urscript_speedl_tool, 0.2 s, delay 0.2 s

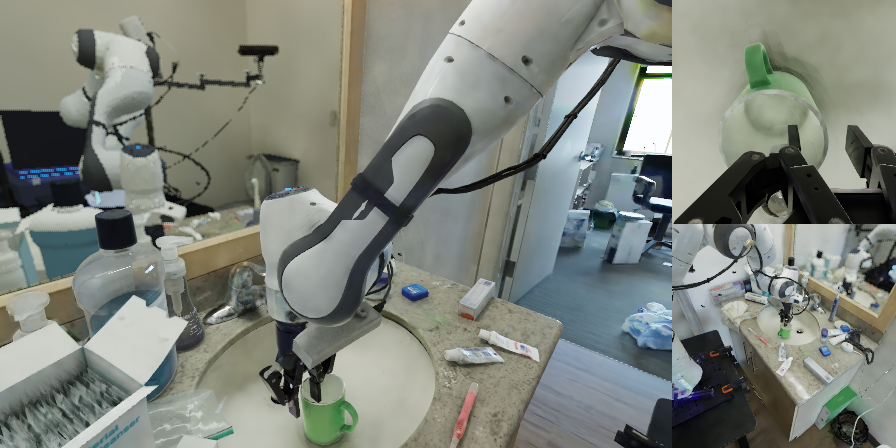R -32 459 434, 9 99 -7, -73 2 -69, 40. Camera 409, 1 33 94, 100 -4 0

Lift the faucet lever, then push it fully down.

speedl(in_tool([-0.001, -0.007, -0.238, 0.01, -0.04, 0.00]), a=5)
rq_move(139)
